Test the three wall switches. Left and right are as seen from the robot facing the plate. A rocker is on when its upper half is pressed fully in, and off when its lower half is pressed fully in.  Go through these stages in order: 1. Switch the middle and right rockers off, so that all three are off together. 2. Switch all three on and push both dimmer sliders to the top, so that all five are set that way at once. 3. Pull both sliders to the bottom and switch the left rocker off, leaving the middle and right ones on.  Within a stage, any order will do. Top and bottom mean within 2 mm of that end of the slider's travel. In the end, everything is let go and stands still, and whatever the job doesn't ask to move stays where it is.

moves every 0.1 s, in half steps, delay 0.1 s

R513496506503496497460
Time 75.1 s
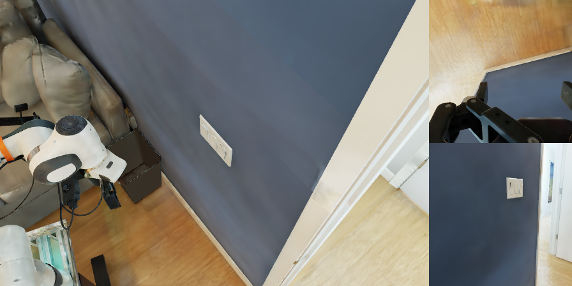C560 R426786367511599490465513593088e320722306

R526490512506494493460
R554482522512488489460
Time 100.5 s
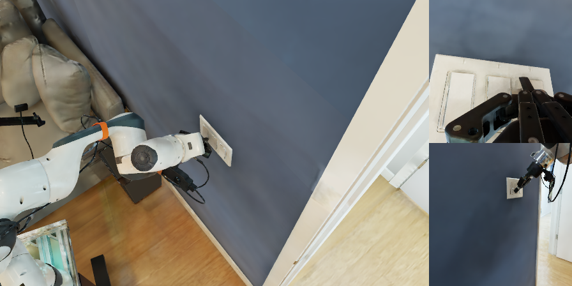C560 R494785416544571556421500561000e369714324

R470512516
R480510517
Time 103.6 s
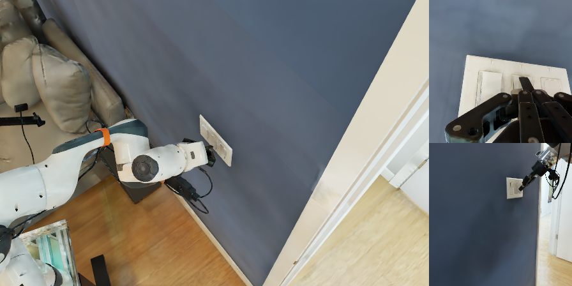C560 R500782406546570555422502563000e368714321

R529472459501494504500
R527480473501496504500
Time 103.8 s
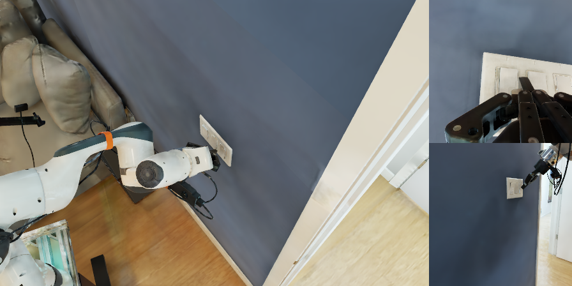C560 R504778400546570555422501563000e368714320

R527488485499496504500
R520496498498496506500
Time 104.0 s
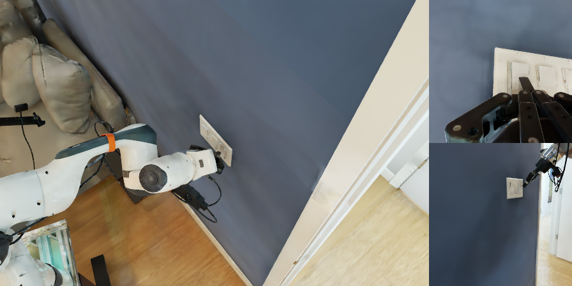C560 R506777398546569556422502563000e369714321

R515500505498496506500
R510502507498496506500
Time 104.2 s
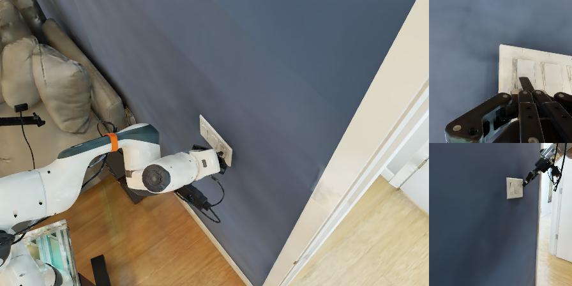C560 R508776399546569556422502562000e370714321

R507504506498496506500
R505504506500496506500
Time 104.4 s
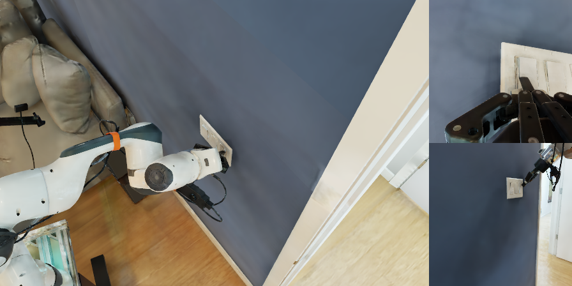C560 R508777399545570555422501562000e371714322

R507500506
R510500509
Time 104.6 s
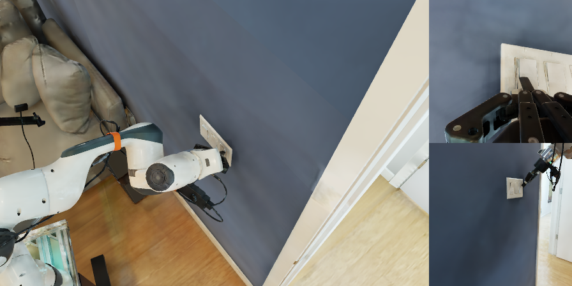C560 R508777399545570556421501562000e371714322

R512500510
R515498513
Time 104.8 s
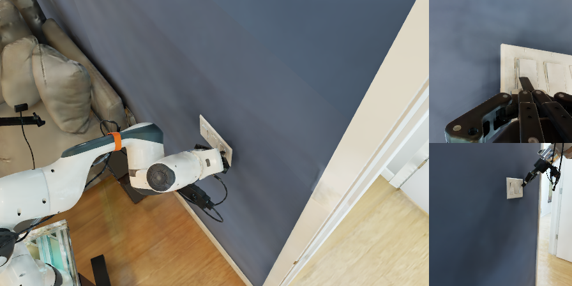C560 R508777399544570556421501562000e372714322

R518498516
R517504513
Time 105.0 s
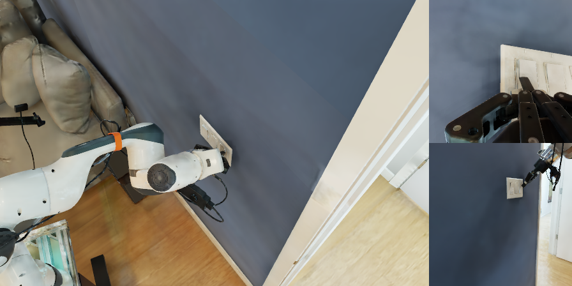C560 R508777399544571556421500561000e372714322

R517508513
R517510513
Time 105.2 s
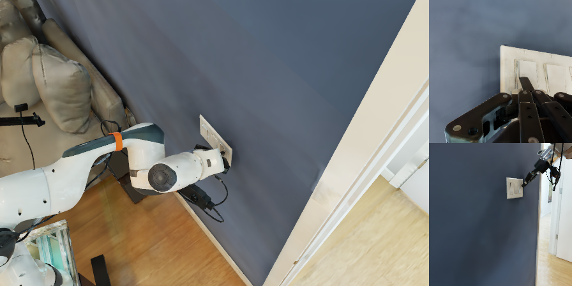C560 R508778399543571556421500561000e372715322

R517512513
R515514513
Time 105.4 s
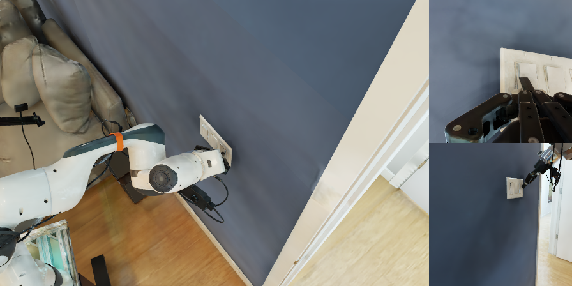C560 R508779399543571556421500561000e372715323

R515510513
R515510513
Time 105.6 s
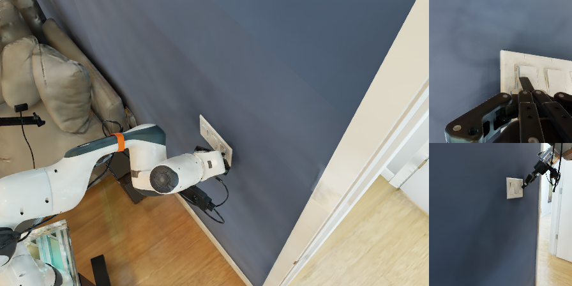C560 R508780399542571556421499561000e373715323

R514512515
R514512515
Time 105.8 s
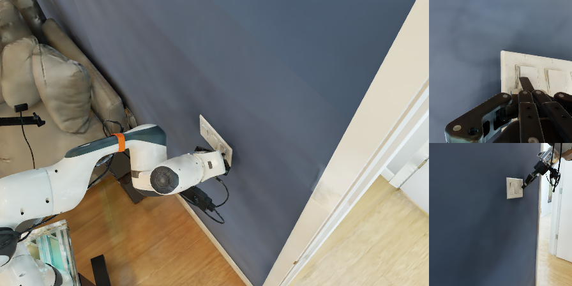C560 R508780399542571556420499561000e373715323

R512510514
R512510514
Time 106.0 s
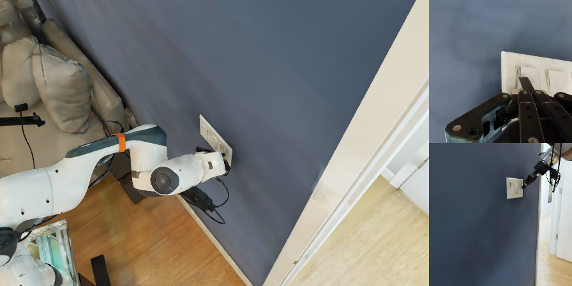C560 R509780399542571556420499561000e373715323

R512508516
R512506516
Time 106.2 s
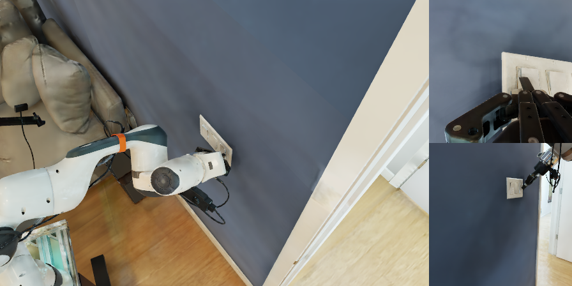C560 R509780399542571556420499561000e373715323

R512506516
R512506516
R512506516
R493502502
R474498488
R460486482499502498540
R445474475499502498540
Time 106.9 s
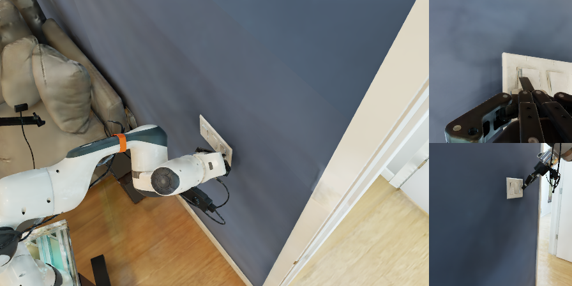C560 R509780399543571556421499561001e373715323

R431458473500500500540
R424448469498500501540
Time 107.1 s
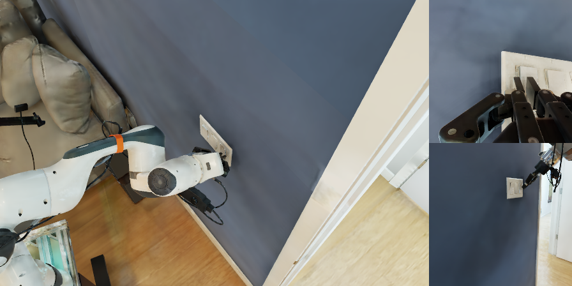C560 R507779398544570557421500561017e371714321

R425446471497502503540
R426448476496502505540
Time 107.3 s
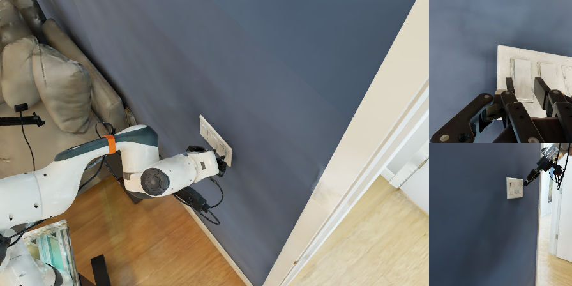C560 R504772396545569557421501561041e366713318

R433460480496500507540
R441470480496500507538
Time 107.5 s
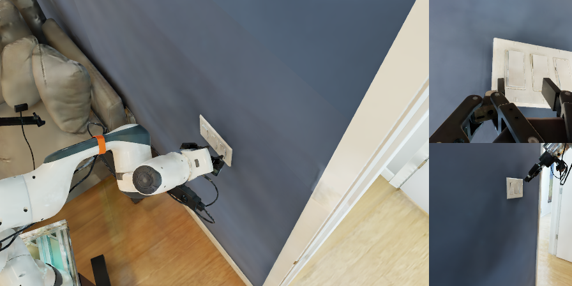C560 R501769396545568557421502561055e364713316

R451484481496502507528
R460494482496502507518
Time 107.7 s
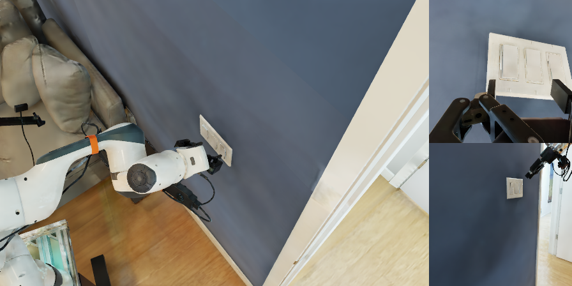C560 R499765396545568558420501561074e361713315

R465504483496502507509
R469510484493502508500
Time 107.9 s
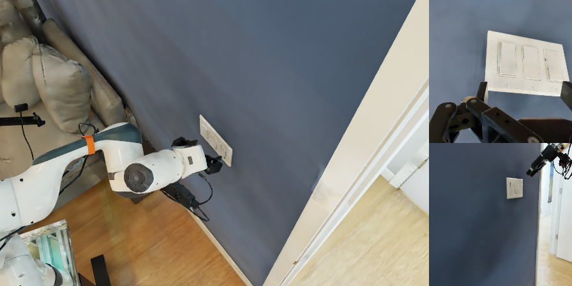C560 R498764396545568558421501561088e360713314

R471512485493502508500
R473512486493502508500
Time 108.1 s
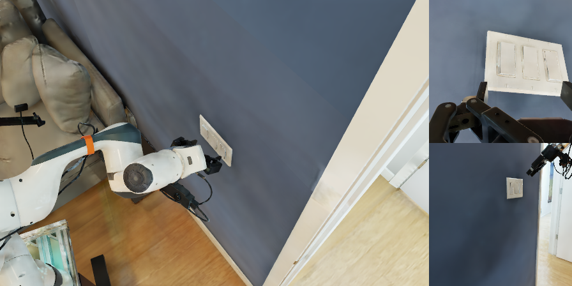C560 R498764396545568558421501561088e360713314

R473510486494502507500
R477506487496500505500
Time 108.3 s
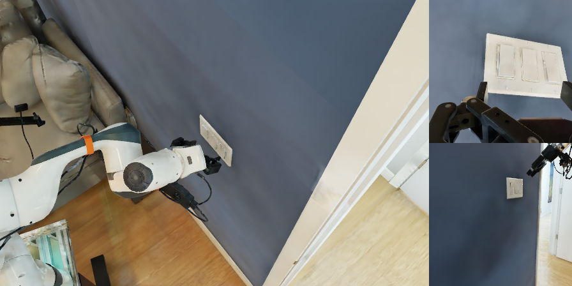C560 R496765395544570557421501561088e359713314

R482504490
R490502493
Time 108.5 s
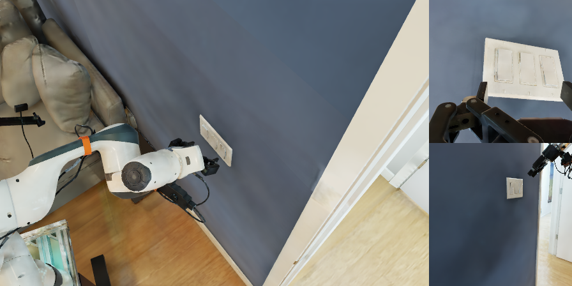C560 R495765394544570556421500561088e358713313

R497502497
hold
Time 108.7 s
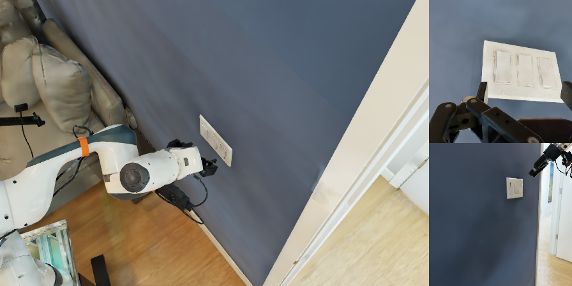C560 R494765394543571556421500561088e357713312

R503500503
R505500504
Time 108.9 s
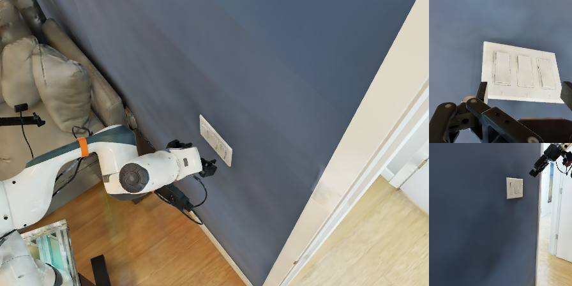C560 R494765394543571556421500561088e357713312

R505500504
R506500502
R506500502
R506500502
R506500502
R506500502
R506500502
R506498502
R506498502
R504496501
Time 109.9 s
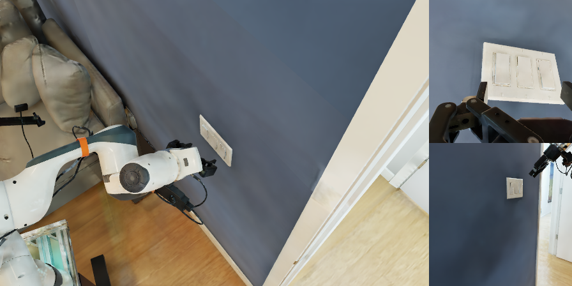C560 R494766394543571556421500561088e357713312

R504496501
R504496501
hold
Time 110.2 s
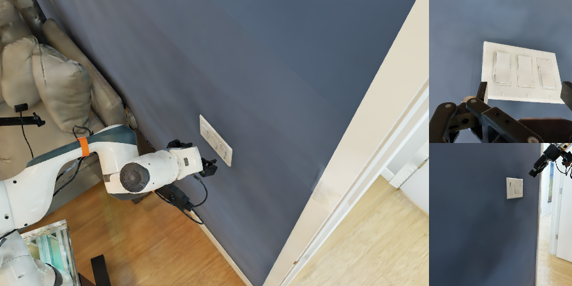C560 R494765394543571556421500561088e358713313

hold
hold
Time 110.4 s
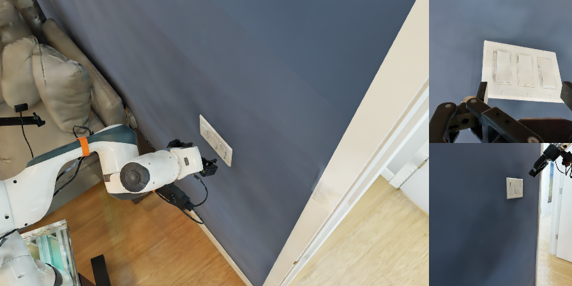C560 R494765394543571556421500561088e358713313

hold
hold
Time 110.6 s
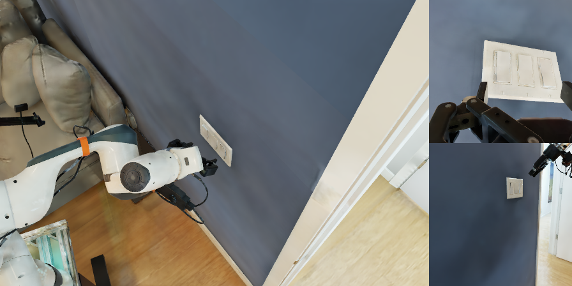C560 R494765394543571556421500561088e358713313

hold
hold
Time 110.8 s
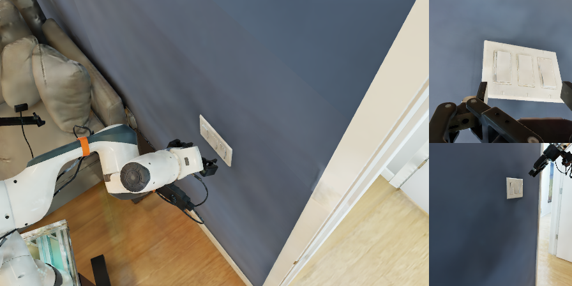C560 R494765394543571556421500561088e358713313

hold
hold
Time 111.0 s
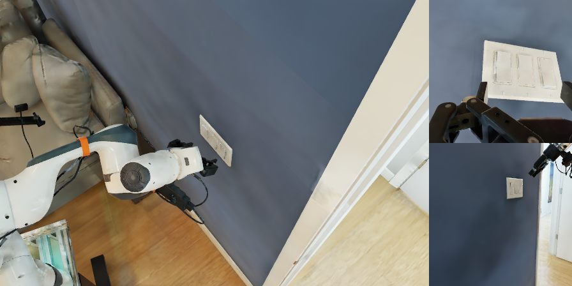C560 R494765394543571556421500561088e358713313

hold
hold
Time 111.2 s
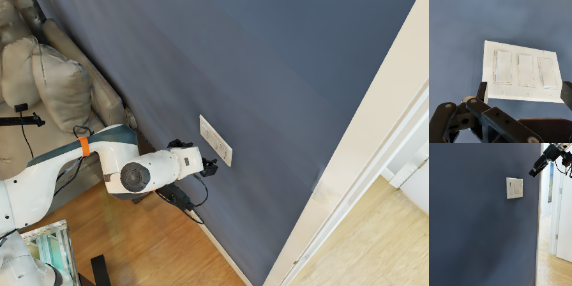C560 R494765394543571556421500561088e358713313

hold
hold
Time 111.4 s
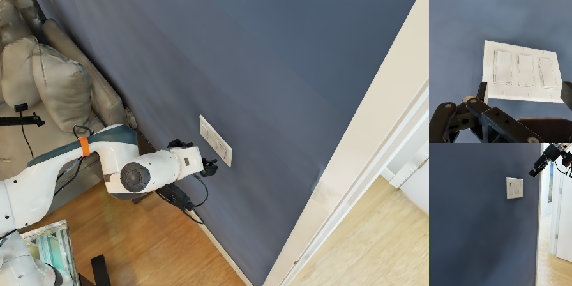C560 R494765394543571556421500561088e358713313

hold
hold
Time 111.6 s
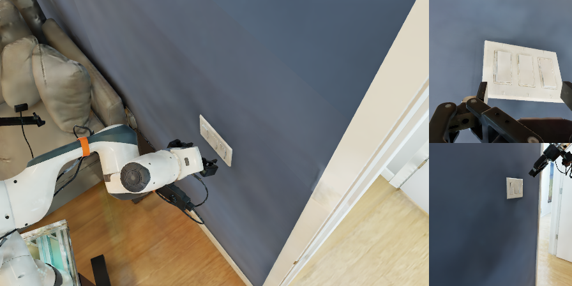C560 R494765394543571556421500561088e358713313

done
